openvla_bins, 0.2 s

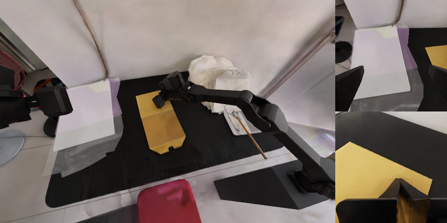R -43 -101 689, -63 -12 77, 64 -64 43, 0. L -320 -26 318, -15 -24 96, 98 -17 11, 86. Camera 530, 1 -56 -83

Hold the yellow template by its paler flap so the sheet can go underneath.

132 127 127 128 128 128 0 128 128 128 128 128 128 255
